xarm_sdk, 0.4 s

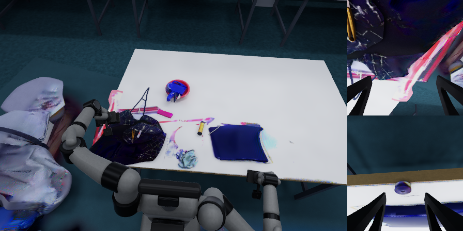R 241 -459 39, 36 -3 -93, 9 100 0, 52. L 455 406 160, 19 6 -98, -29 96 0, 89. Camera -138 -15 1204, 55 3 -84, 8 -100 1
right.set_servo_cartesian([241.2, -458.5, 38.7, 179.7, 21.1, 174.8])
right.set_gripper_position(494)
left.set_servo_cartesian([454.8, 406.2, 160.3, 179.8, 11.3, -163.0])
left.set_gripper_position(837)

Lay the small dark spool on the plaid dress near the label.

right.set_servo_cartesian([243.1, -459.1, 34.7, 179.8, 21.3, 174.4])
right.set_gripper_position(486)
left.set_servo_cartesian([453.8, 405.9, 159.8, 179.8, 11.1, -163.1])
left.set_gripper_position(846)
